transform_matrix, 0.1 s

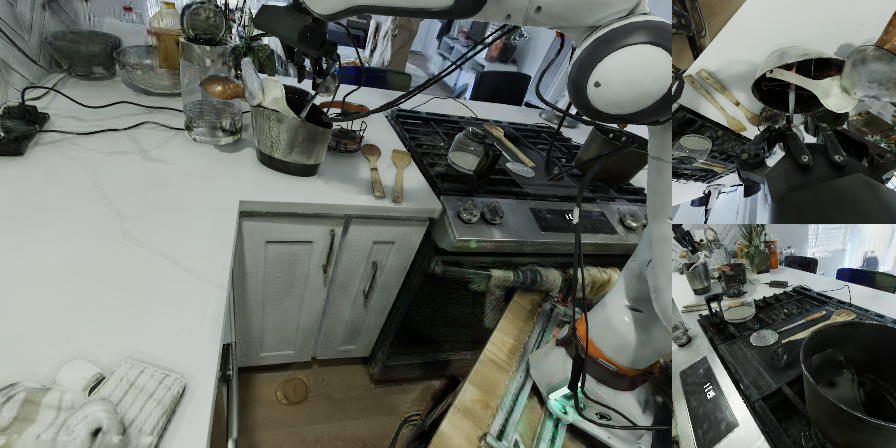R 764 43 217, 21 -33 -92, 96 26 13, 32. Camera 225 620 447, 43 -65 -63, -74 -65 16
matrix: -0.192 0.958 0.215 0.764 0.910 0.256 -0.328 0.043 -0.369 0.132 -0.920 0.217; gripper: 0.032

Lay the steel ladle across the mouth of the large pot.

matrix: -0.142 0.971 0.194 0.766 0.923 0.201 -0.328 0.040 -0.357 0.133 -0.925 0.177
